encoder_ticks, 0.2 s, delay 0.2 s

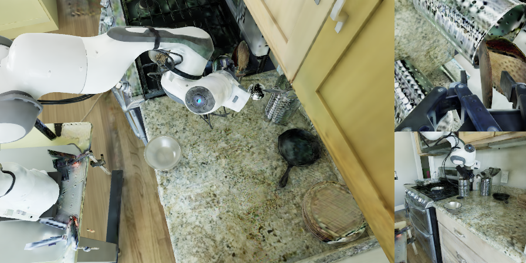R joints 12 26 6 -98 69 149 -40, 740 295 216, 42 66 -62, -21 74 64, 46. Camera 561 -267 945, 4 44 -90, 100 -8 1
2186,2349,2116,938,2829,3748,1593,46

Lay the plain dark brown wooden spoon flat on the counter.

2189,2338,2114,925,2826,3751,1604,46
